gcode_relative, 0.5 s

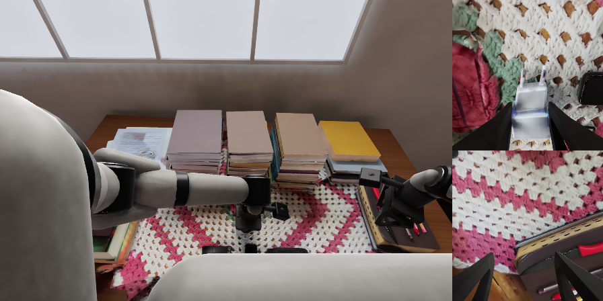R 342 -338 151, 9 15 -98, 87 -50 0, 57. L 368 -2 28, 1 1 -100, -100 2 -1, 34. Base. Camera 61 61 672, 69 0 -72, 0 -100 0

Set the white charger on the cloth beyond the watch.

T1 G91 G1 X0.0 Y0.0 Z0.0 A0.0 B0.0 C0.0 S58.6
T2 G91 G1 X-1.1 Y-2.8 Z-3.1 A-0.1 B0.1 C-0.5 S50.7
